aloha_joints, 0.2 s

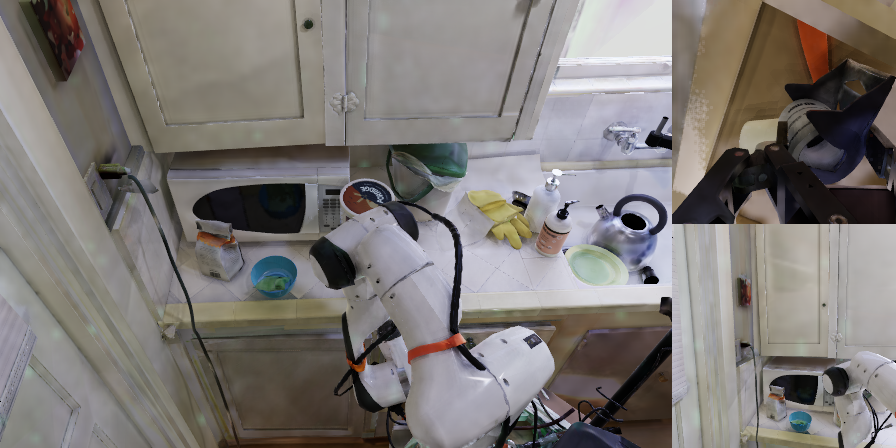R joints -13 73 -8 -138 23 202 73, 176 -208 -275, -26 -21 -94, 92 -36 -17, 58. Camera -80 400 1077, 48 -49 -73, -71 -70 0
[-0.223, 1.269, -0.136, -2.406, 0.405, 3.528, 1.278, 0.66]

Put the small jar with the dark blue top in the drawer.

[-0.254, 1.294, -0.123, -2.387, 0.375, 3.529, 1.269, 0.21]
